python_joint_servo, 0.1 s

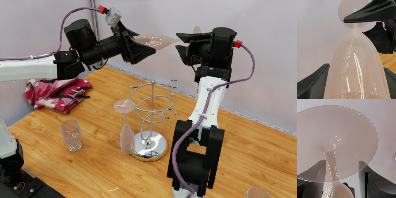R joints 15 109 109 -1 -35 90, 496 -43 415, 64 77 -3, -4 0 -100, 37. L joints -33 85 76 23 7 -1, 408 26 423, 75 -62 24, -63 -77 0, 55. Camera -237 -397 820, 66 43 -62, 55 -84 0
right.servo_j([0.257, 1.900, 1.894, -0.019, -0.618, 1.563])
right.gripper.move(0.037)
left.servo_j([-0.573, 1.479, 1.326, 0.401, 0.125, -0.011])
left.gripper.move(0.055)

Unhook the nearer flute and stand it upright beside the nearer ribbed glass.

right.servo_j([0.212, 1.726, 1.721, -0.071, -0.637, 1.410])
right.gripper.move(0.048)
left.servo_j([-0.539, 1.469, 1.330, 0.344, 0.147, -0.011])
left.gripper.move(0.039)
